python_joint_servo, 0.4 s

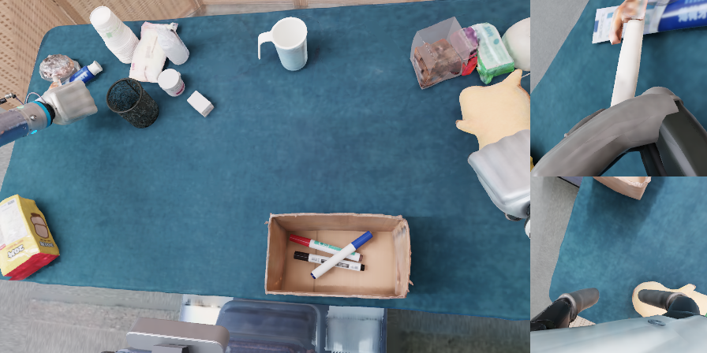R joints -22 -51 80 -114 -50 -10 -69, 333 -400 237, -9 -4 -99, 88 47 -10, 43, tips -14 94 121, -31 131 144, -34 76 91, -46 75 79, -60 76 58. L joints -54 -85 23 -21 122 40 -23, 515 484 61, -2 61 -80, 64 -61 -47, 16, tips 0 98 109, 20 123 138, 25 79 87, 42 76 78, 55 79 64. Camera 161 -191 859, 27 21 -94, 11 -98 -18
right.servo_j([-0.390, -0.889, 1.399, -1.996, -0.871, -0.182, -1.198])
right.gripper.move(0.043)
right.move_thumb(-0.014, 0.094, 0.121)
right.move_index(-0.031, 0.131, 0.144)
right.move_middle(-0.034, 0.076, 0.091)
right.move_ring(-0.046, 0.075, 0.079)
right.move_little(-0.060, 0.076, 0.058)
left.servo_j([-0.935, -1.491, 0.400, -0.366, 2.127, 0.694, -0.395])
left.gripper.move(0.016)
left.move_thumb(0.000, 0.098, 0.109)
left.move_index(0.020, 0.123, 0.138)
left.move_middle(0.025, 0.079, 0.087)
left.move_ring(0.042, 0.076, 0.078)
left.move_little(0.055, 0.079, 0.064)

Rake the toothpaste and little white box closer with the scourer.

right.gripper.move(0.048)
right.move_thumb(-0.014, 0.094, 0.120)
right.move_index(-0.031, 0.130, 0.144)
left.servo_j([-0.916, -1.306, 0.186, -0.845, 1.962, 0.495, 0.044])
left.gripper.move(0.000)
left.move_thumb(0.000, 0.098, 0.110)
left.move_index(0.020, 0.124, 0.138)
